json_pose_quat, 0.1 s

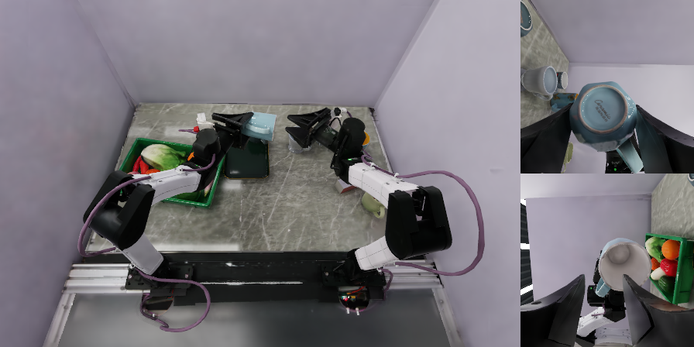R 404 -110 291, 72 69 -1, -2 0 -100, 49. L 429 27 261, 90 -44 -1, 1 0 100, 76. Camera -124 9 863, 51 -3 -86, -2 -100 2
{"right": {"position": [0.404, -0.110, 0.291], "rotation": [0.649, -0.653, 0.282, -0.271], "gripper": 0.049}, "left": {"position": [0.429, 0.027, 0.261], "rotation": [0.597, 0.604, 0.376, 0.370], "gripper": 0.076}}

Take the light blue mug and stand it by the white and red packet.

{"right": {"gripper": 0.050}, "left": {"position": [0.430, 0.026, 0.255], "rotation": [0.592, 0.611, 0.375, 0.368], "gripper": 0.035}}
